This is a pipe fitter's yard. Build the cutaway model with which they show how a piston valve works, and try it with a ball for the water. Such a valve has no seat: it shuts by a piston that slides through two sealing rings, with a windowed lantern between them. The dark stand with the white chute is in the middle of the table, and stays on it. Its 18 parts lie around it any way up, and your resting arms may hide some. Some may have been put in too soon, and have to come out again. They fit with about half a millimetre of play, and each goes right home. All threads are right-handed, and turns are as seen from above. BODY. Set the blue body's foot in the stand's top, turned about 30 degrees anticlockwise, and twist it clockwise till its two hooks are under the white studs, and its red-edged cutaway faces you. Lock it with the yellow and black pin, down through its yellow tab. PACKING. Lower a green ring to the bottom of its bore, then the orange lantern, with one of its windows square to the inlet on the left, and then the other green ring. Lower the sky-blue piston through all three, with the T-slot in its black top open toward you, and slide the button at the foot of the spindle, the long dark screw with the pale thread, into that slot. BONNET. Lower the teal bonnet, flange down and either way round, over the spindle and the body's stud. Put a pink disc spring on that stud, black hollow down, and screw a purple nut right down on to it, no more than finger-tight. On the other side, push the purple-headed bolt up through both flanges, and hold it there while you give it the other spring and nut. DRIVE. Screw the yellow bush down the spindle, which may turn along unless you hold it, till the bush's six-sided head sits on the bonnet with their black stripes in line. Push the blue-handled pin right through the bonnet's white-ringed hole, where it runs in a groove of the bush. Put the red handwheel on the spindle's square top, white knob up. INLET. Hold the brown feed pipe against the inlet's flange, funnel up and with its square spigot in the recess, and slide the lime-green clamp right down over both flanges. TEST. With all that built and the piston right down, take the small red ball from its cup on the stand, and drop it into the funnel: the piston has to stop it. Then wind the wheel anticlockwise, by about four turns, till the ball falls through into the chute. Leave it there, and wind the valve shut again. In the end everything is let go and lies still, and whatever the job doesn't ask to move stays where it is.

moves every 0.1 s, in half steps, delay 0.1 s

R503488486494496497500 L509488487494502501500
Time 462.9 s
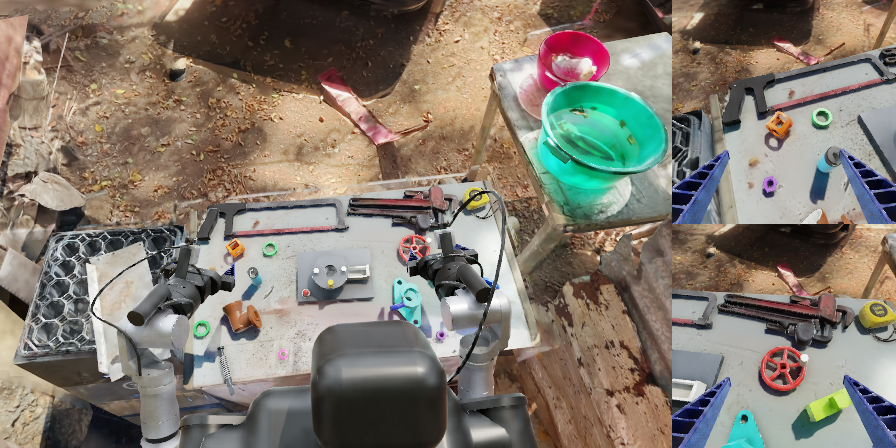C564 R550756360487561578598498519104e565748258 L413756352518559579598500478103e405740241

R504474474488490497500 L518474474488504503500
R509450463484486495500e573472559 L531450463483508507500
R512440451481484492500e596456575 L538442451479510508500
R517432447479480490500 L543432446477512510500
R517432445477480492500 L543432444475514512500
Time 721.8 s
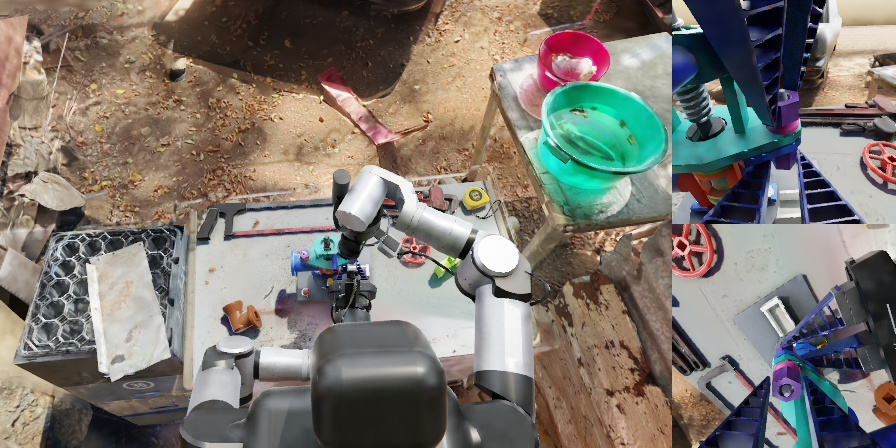C564 R499755355500600499454499411032e557683317 L500766355501518598600500499025e436738282

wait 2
R500500502500460502500
R500500502500420502500
R500498500500412500500
R500496500500412500500
R500496502500410500500
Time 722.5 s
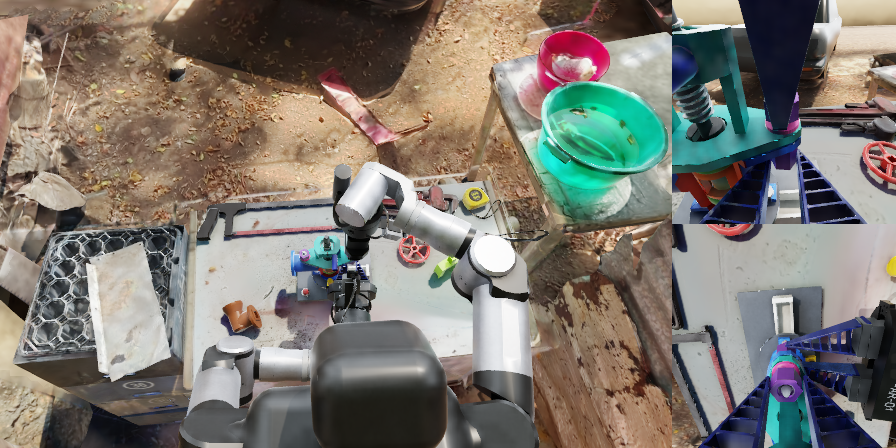C564 R499755355499600499517499401032e555683318 L500766355501518598600500499025e436738282

R502496502500410500500
R500496500500450500500
R502498500500490500500
hold
hold
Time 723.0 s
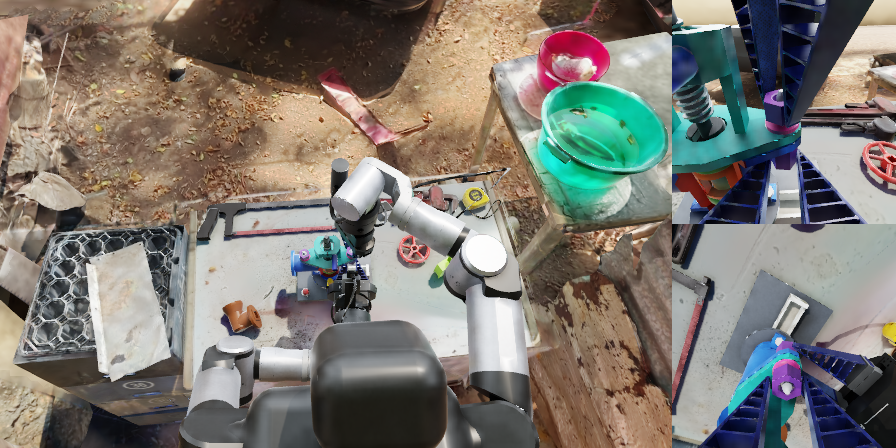C564 R499755355499600499554500416032e552683318 L500766355501518598600500499025e436738282

R502498500500500500481
R502498500500500500481
R502500500500500500489
R500500500500500500489
R500500500500500500489
hold
R500502500
R500502500500540500490
R500502500500580500490
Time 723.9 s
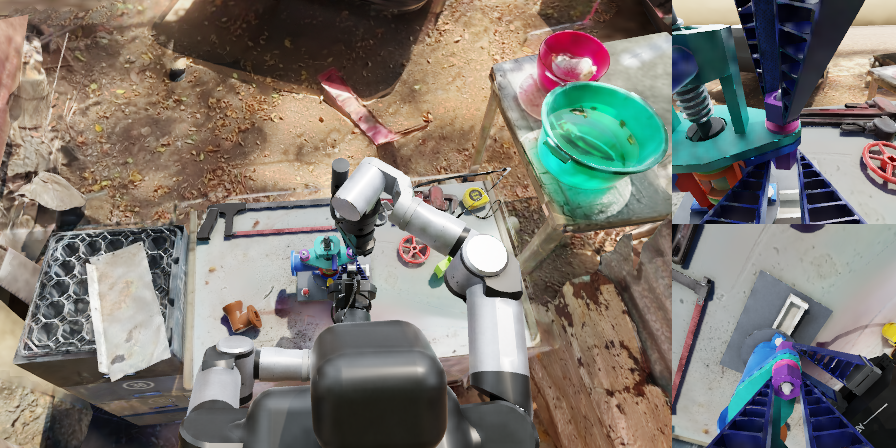C564 R499755355499600499542499409024e553683318 L500766355501518598600500499025e436738282

R500504500500590500490
R500504500500590498490
R500504500498590498490
R500504500498590500490
R500502500500550500490
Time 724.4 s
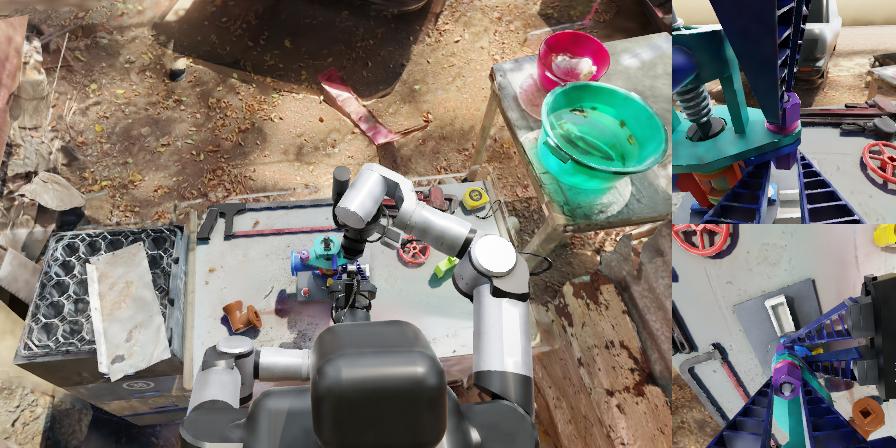C564 R499755355499600498457498410024e556683317 L500766355501518598600500499025e436738282

R500502500502510500490
hold
hold
R502502500500500500514
R502502500500500500508
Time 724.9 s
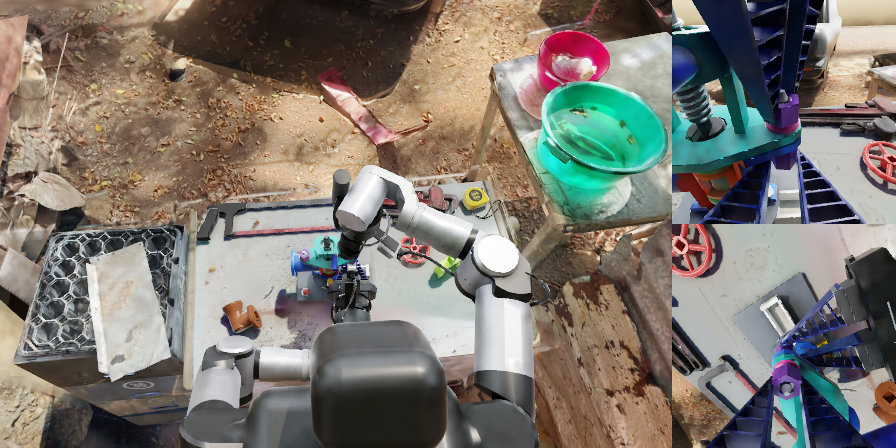C564 R499755355499600499453499412026e557683317 L500766355501518598600500499025e436738282

hold
hold
hold
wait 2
R500498500500484500500
R500496500500468500500
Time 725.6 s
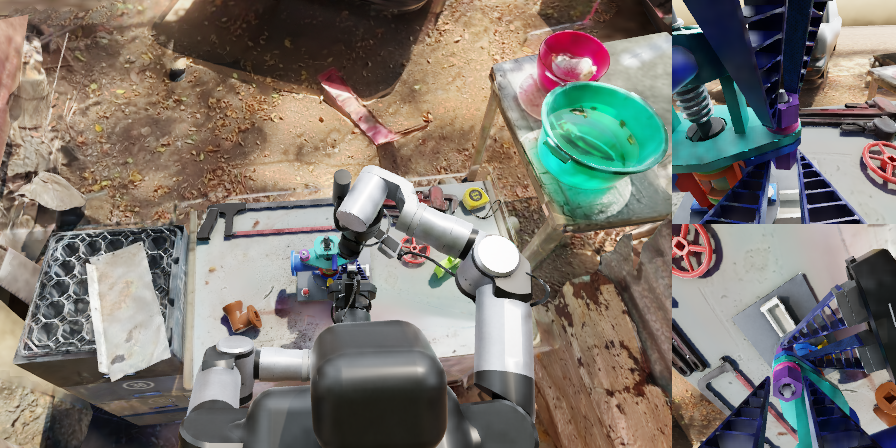C564 R499755355499600499458499409032e557683317 L500766355501518598600500499025e436738282

R498496500500444500500
R496496500500426500500
R498496500500422502500
R498496500500422502500
R498496500500422500500
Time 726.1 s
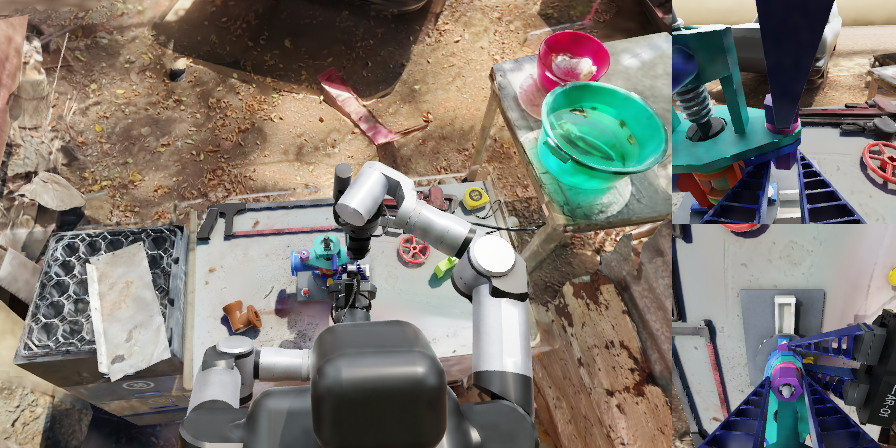C564 R499755355499600499522499402032e555683318 L500766355501518598600500499025e436738282

R498496500500422500500
R498498500500456500500
R498498500500492500500
hold
hold
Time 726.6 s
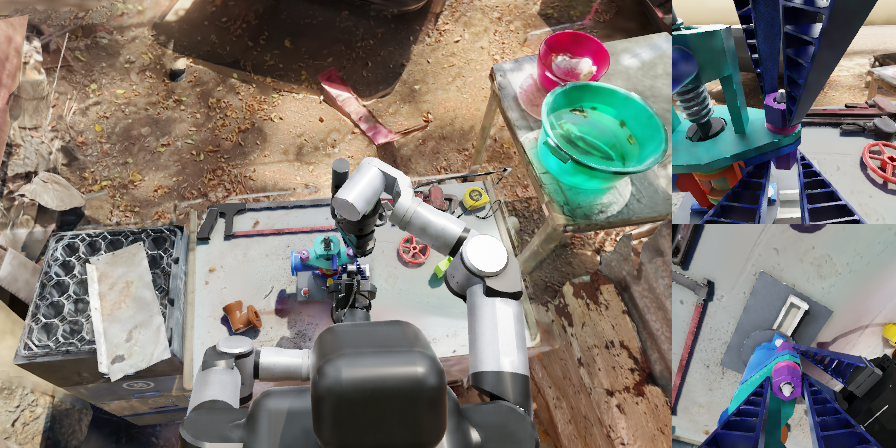C564 R499755355499600499553500415032e552683318 L500766355501518598600500499025e436738282

R500498500500500500481
R500498500500500500481
R500498500500500500489
R500500500500500500489
R500500500500500500489
hold
R500502500
R500502500500514500490
R500502500500528500490
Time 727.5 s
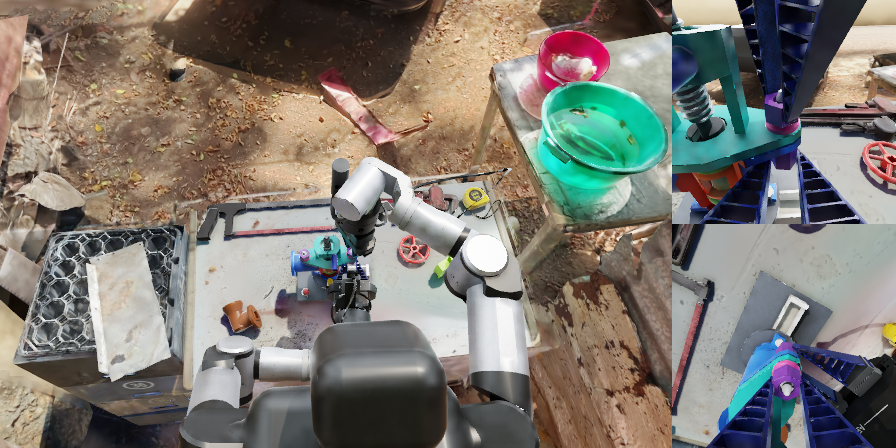C564 R499755355499600499549500413024e552683318 L500766355501518598600500499025e436738282

R500502500500532500490
R500502500500534500490
R500502500500532500490
R498502500500532500490
R498502500500534500490
